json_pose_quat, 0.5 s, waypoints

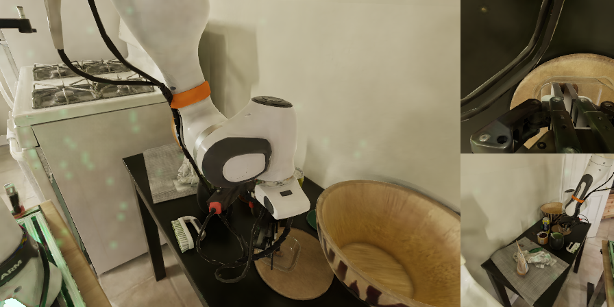R 423 -254 37, 1 -12 -99, 95 32 -3, 10. Camera 106 -430 512, 61 59 -53, 72 -70 4
{"arm": {"position": [0.423, -0.254, 0.037], "rotation": [0.039, 0.580, 0.813, -0.044], "gripper": 0.010}}

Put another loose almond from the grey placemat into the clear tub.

{"arm": {"position": [0.441, -0.265, 0.036], "rotation": [0.057, 0.580, 0.812, -0.039], "gripper": 0.000}}
